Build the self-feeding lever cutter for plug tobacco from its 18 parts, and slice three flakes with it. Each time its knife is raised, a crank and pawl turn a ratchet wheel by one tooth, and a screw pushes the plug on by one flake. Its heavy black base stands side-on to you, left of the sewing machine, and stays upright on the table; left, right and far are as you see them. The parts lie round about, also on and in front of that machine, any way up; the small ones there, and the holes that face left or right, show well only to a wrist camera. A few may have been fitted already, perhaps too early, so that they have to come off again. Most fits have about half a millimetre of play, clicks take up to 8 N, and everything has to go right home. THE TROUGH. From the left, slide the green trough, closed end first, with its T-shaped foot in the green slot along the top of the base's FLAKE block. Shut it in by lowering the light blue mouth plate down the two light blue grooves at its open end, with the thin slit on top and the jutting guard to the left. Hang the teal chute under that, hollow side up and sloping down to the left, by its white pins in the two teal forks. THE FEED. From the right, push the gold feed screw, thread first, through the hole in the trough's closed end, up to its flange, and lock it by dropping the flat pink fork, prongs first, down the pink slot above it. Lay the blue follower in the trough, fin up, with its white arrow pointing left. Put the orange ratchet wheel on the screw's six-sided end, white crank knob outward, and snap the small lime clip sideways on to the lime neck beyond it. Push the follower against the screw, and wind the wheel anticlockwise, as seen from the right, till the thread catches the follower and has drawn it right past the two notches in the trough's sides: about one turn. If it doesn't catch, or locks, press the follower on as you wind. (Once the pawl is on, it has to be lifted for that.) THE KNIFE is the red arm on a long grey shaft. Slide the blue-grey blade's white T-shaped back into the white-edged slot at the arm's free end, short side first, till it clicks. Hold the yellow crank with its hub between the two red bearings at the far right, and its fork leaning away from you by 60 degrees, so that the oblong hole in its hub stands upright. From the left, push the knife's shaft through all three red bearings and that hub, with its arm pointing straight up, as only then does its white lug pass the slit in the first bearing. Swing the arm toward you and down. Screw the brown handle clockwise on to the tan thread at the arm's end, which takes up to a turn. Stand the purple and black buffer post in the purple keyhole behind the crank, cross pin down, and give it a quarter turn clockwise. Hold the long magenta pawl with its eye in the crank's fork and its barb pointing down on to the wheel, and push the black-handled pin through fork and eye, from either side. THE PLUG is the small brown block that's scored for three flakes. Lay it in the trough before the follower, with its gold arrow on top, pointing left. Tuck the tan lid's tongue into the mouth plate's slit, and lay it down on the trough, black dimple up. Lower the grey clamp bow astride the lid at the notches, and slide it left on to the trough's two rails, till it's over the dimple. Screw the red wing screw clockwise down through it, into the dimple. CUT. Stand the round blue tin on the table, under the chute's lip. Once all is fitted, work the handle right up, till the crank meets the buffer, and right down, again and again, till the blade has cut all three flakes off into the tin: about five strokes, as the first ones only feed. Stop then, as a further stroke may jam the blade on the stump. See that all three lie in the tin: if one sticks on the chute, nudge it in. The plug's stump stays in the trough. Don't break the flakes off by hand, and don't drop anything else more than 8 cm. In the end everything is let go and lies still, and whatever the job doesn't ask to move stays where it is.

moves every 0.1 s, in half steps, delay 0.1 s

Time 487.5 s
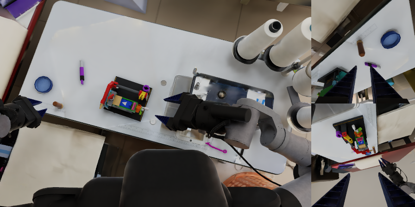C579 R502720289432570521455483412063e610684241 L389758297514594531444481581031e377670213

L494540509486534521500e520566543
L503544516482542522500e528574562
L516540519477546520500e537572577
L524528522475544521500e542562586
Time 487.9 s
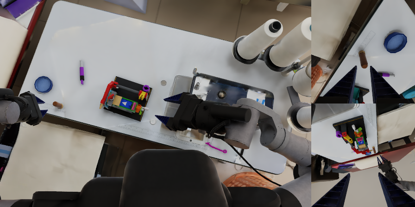C579 R502720289432570521455483412063e610684241 L388768298504599515474487596031e382682223

L531514523477542519500e544546585
L530504521480534514500e540532572
L519500515487520506500e527516548
L509498506494508501500e512506520
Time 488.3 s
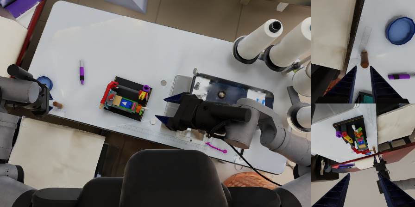C579 R502720289432570521455483412063e610684241 L393769302496600501499499600031e388690236

hold
hold
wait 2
L500512500
L500520500
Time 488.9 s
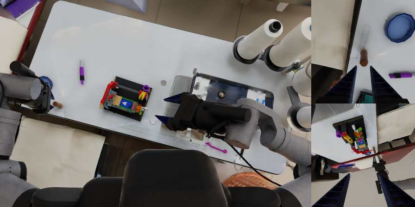C579 R502720289432570521455483412063e610684241 L393770302496600500499500600031e390691238

L500520500
L500512502
L500510502
L502510502500500502500
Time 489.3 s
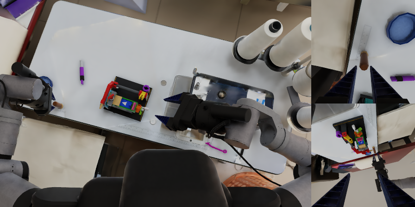C579 R502720289432570521455483412063e610684241 L393773302496600500499500600031e391692238

L502512500
L502510502
L500510502
L500510502
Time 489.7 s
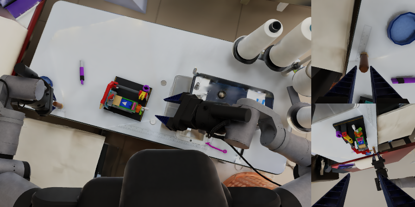C579 R502720289432570521455483412063e610684241 L393775302495600500499500600031e391693238

L500508500
hold
hold
hold
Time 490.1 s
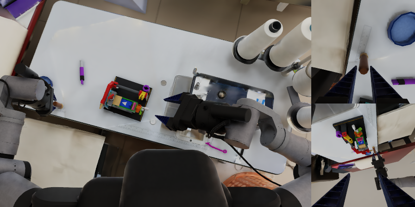C579 R502720289432570521455483412063e610684241 L393776302495600500499500600031e392694238

hold
L502514500
L502524500502498500500
L502522500
L500518498
L500516498
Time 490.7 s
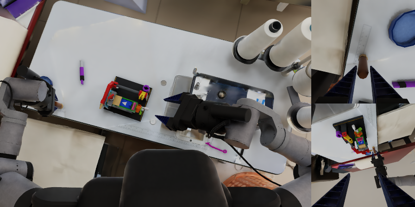C579 R502720289432570521455483412063e610684241 L394780302495600501498499600031e393695238

L500514500
L500508500
L500506500
L500508500
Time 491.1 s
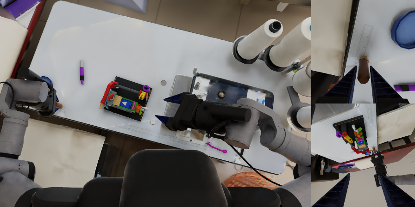C579 R502720289432570521455483412063e610684241 L394782302495600501498499600031e394696238

L500510500
L500510502
L500506502
L500502500500500498469
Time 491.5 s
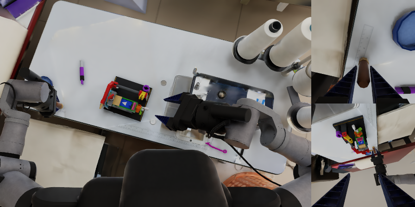C579 R502720289432570521455483412063e610684241 L394784302495600501498499600031e394696239

L500500502500500498469
L500500502500500500479
L502500502500500500479
L502500502500500500478
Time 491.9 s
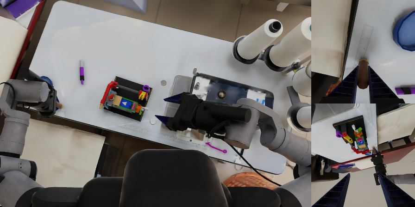C579 R502720289432570521455483412063e610684241 L394784302496600501498499600022e394696237

L502500500
L500500500
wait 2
L508486501507500503490
L516472501514502508490
L531478500523506512490
L543492502531508515490
L550498497533510512490
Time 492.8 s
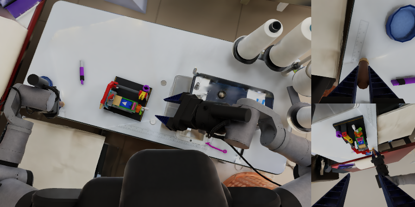C579 R502720289432570521455483412063e610684241 L398780304487598517501483599022e392697229

L553500492532510510490
L549496489534510510490
L550496485534510508490
L548494483533512504490
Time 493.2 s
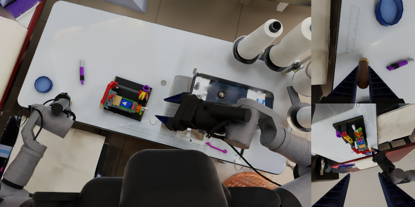C579 R502720289432570521455483412063e610684241 L407779303481589542510459591022e394701214

L548492483533512502490
L541492480533510504490
L543490478533512502490
L542488476533514500490
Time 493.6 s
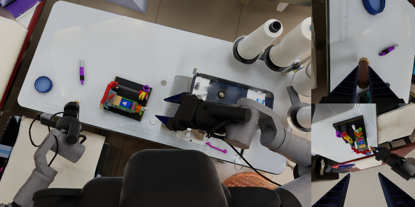C579 R502720289432570521455483412063e610684241 L415776301483576562518440578022e399703199

L538486477532514498490
L536486473532512496490
L527486473530512498490
L525486471530514498490
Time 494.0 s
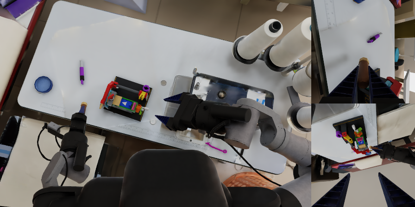C579 R502720289432570521455483412063e610684241 L425772297493555583525421555022e412703182

L524484473532514496490
L521486472530514496490
L519484472530514496490
L517482472529516495490
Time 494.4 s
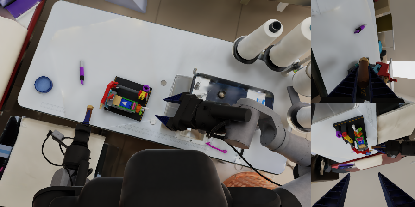C579 R502720289432570521455483412063e610684241 L432766293506533594528409531022e429705173

L517482472528516495490
L518480476528516495490
L523478481529518495490
L525476491531518494490e469518528
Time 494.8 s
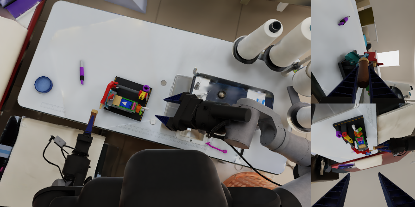C579 R502720289432570521455483412063e610684241 L438761288520512597527404506022e435707174

L528476499529518493490e458518536
L522490500515512495490
L506500501
hold
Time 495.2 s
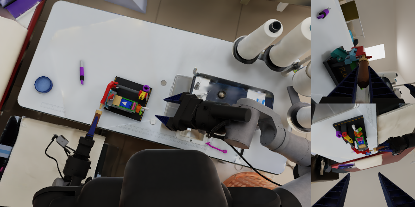C579 R502720289432570521455483412063e610684241 L441758287527498596523403492022e432710178

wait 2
L499498504500500502490
L499498508498500502490
L502500512
L504500511e476498504
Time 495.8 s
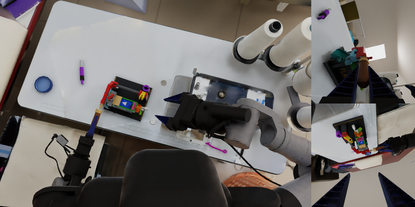C579 R502720289432570521455483412063e610684241 L441758289527499596524403492022e431710179

L506500511e475498507
L508502511
L506500511
L502500512
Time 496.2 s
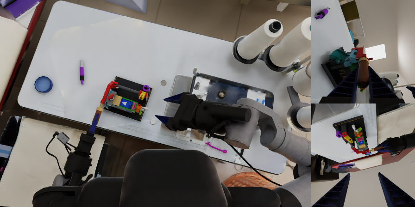C579 R502720289432570521455483412063e610684241 L442758291527499596524403492022e428710180

L503500507
L503500507e483498505
L504500509e479498508
L506502509
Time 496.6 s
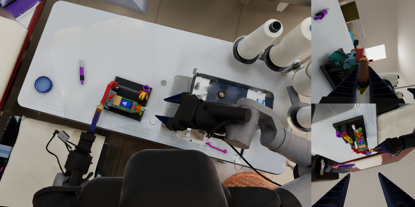C579 R502720289432570521455483412063e610684241 L442758293527499596524403492022e427710181

L505500505
L503502504
L503502504
L505502503
L505500503
L505500503
L503502504
L503502504
L505502503
L505502503
L503502504
L503502504
L505502503
L505500503505502515507
L504500501510502531500
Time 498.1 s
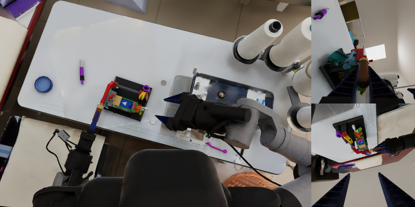C579 R502720289432570521455483412063e610684241 L442758293528499596529405490022e427710181

L502500502520500561500
L500500500529500588500
L500498500532500596500e514502497
L500498500534498597500e508502499
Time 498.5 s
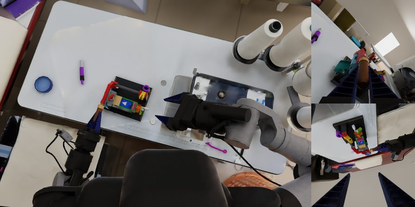C579 R502720289432570521455483412063e610684241 L443758293529497596576440475022e431711181

L502498500532500598500
L502500500532500598500
L500498500527500580500
L498500500522500561500e498500500
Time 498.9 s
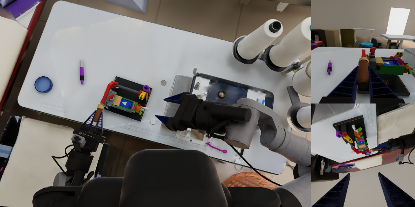C579 R502720289432570521455483412063e610684241 L444758293532496595594508468022e434712181

L500498500512500534500e480496500
L502502500505500513500
hold
hold
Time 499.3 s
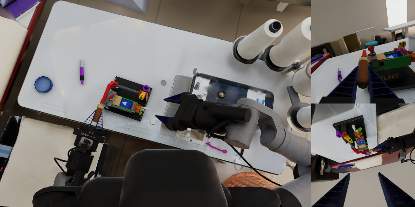C579 R502720289432570521455483412063e610684241 L444758293533495594592526470022e433712181

hold
hold
L500500500504500524500
L500502500509498547500
L500502500515496558500
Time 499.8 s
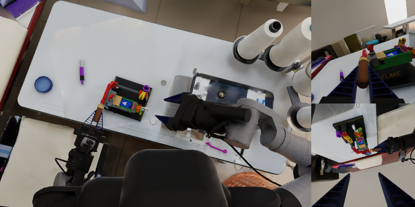C579 R502720289432570521455483412063e610684241 L444758293533498594586543471022e434712180

L500502500518498564500e501498496
L500500500512500544500e483496497
L502502498506500523500
L502502498504500509500
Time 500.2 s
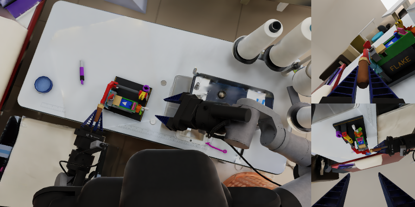C579 R502720289432570521455483412063e610684241 L444758293533499594567571478022e434711179

Le492498499
hold
hold
hold
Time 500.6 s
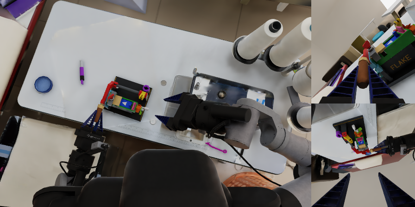C579 R502720289432570521455483412063e610684241 L444758293533499594566572478022e434711179

hold
L500502502498500500514
L500502502500500500514
L500498500500500500509
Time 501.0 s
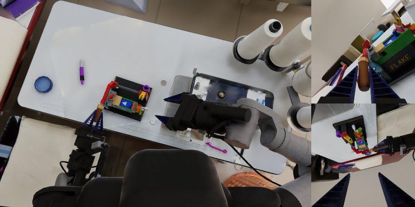C579 R502720289432570521455483412063e610684241 L444758293533499594566572478034e434711179

hold
hold
hold
hold
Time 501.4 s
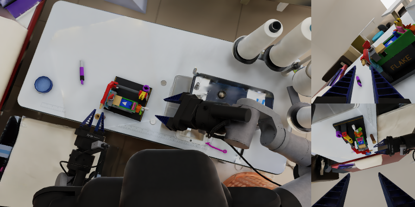C579 R502720289432570521455483412063e610684241 L444758293533499594566572478035e433711179

L500502498491500475500
L500500498485500450500
L500500500476500425500
L500500500468500406500e440486503
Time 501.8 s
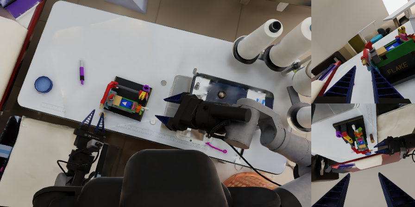C579 R502720289432570521455483412063e610684241 L443758293532498595587541472035e429710179

L502500502465502401500e434484508
L508500501467504400500
L505498503468502402500
L504500501468502402500
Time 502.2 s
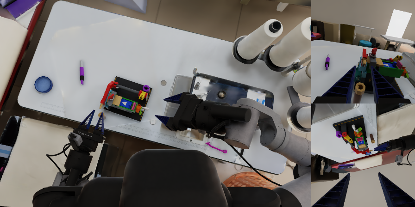C579 R502720289432570521455483412063e610684241 L443758293531499595588463471035e418707182

L504500501468502402500
L504500501467502400500
L502500502467500400500
L504502501468500402500
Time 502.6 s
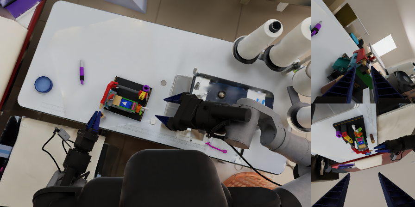C579 R502720289432570521455483412063e610684241 L442758293530500595545412486035e411706186

L504502499468502402500
L504500501470502402500
L504500501470502402500
L506502501467502400500
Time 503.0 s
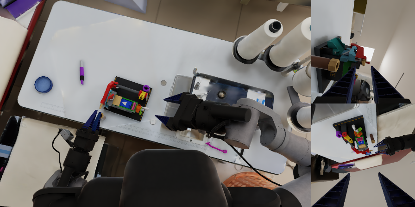C579 R502720289432570521455483412063e610684241 L442758293530501595463408513035e405705192

L504502499467502400500
L506500499468500402500
L504500501468500402500
L506498501469502400500
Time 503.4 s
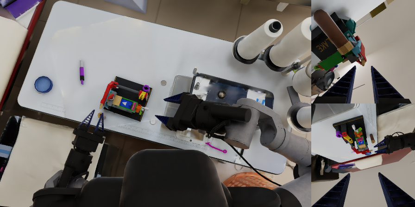C579 R502720289432570521455483412063e610684241 L443759293531502595411465530035e402705197

L506498501470502402500
L504500501468500402500
L504496501467500400500
L506494501469500400500
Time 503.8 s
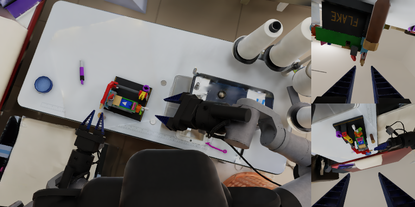C579 R502720289432570521455483412063e610684241 L443760293532502595410533529035e400705200

L506494501470500402500
L506494501470502402500
L504494501475502421500
L504494501481500442500
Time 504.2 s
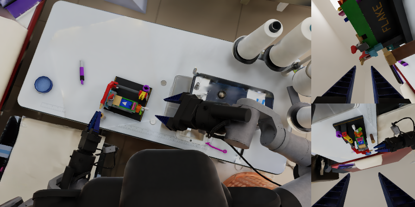C579 R502720289432570521455483412063e610684241 L444760293533501594462592512035e398704203

L504494501491500471495
L502496502499500492495
L500498502502500500494
L500498502502500500494
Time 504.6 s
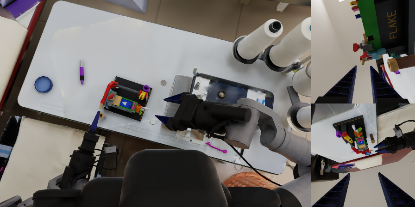C579 R502720289432570521455483412063e610684241 L444759293533501595474596508030e398703203

L502496502502500500494
L502496502502500500494
L502498502500500500494
L502498502500500500494
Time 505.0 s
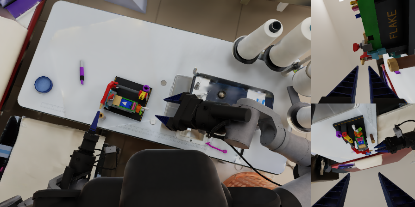C579 R502720289432570521455483412063e610684241 L444759293533500595474596509021e398704204

L500500500500500500494
L498500500500500500494
L498500500500500500494
L500500500500500500494
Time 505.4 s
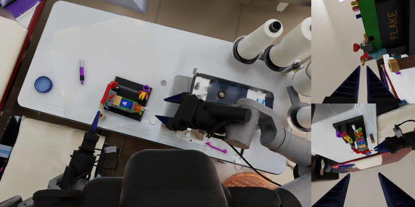C579 R502720289432570521455483412063e610684241 L444759293533500594475596508014e398704204

L500500500500500500495
L500500500500500500495
L500500500500500500495
L500500500500500500495
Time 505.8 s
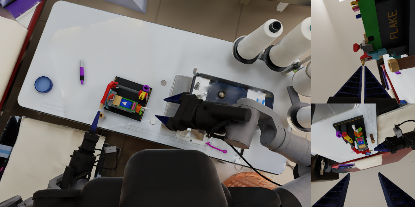C579 R502720289432570521455483412063e610684241 L444759293533500594475596508003e398704204

hold
hold
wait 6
L488496490499504506500
L474492480500508512500
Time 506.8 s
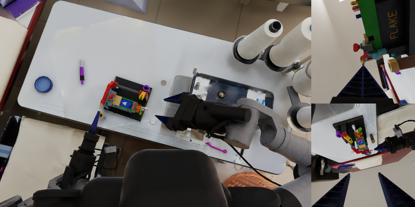C579 R502720289432570521455483412063e610684241 L443758292534500594473596509000e396702204

L480502481498514525536
L496510491498518531536
L503514493496520533525
L501514496498520535507
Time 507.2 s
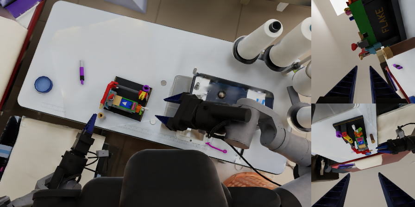C579 R502720289432570521455483412063e610684241 L441760290544510589455588512034e390696205

L501512496500520533500
L501512496500520533500
L499514494498520535500
L499512496498520533500
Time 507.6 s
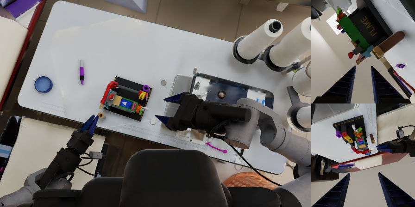C579 R502720289432570521455483412063e610684241 L440763288552523582436574519034e386690207

L499512496500520533500
L499512496500520533500
L499514496500520533500
L499512496500520533500
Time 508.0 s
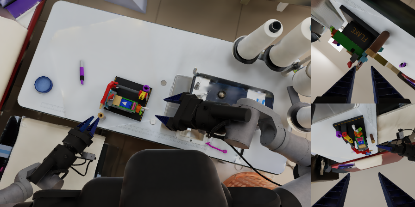C579 R502720289432570521455483412063e610684241 L440766287556535575425560528034e382685209

L499512496500520533500
L499512496500522533500
L499514496500522533500
L498514498500522533500
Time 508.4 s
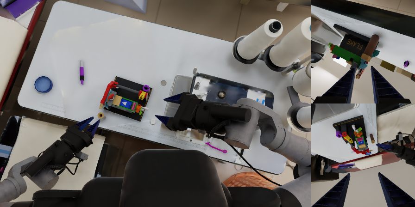C579 R502720289432570521455483412063e610684241 L439770286556551565417537542034e379679212

L500514498500520533500
L498512498502520532500
L499514496499518529500
L498514498499516527500
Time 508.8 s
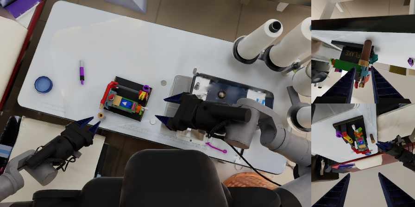C579 R502720289432570521455483412063e610684241 L438773286551564557418517555035e378676212

L500508500500512520500
L502508502501510516500
L503508504501510516500
L503508504499510516500
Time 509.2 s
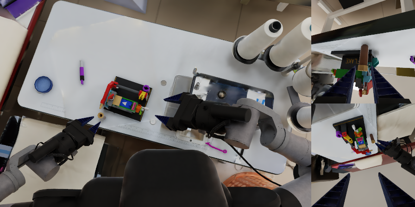C579 R502720289432570521455483412063e610684241 L438775286547571553421505562035e379677211

L503508504499510516500
L502504502499506508500
hold
hold
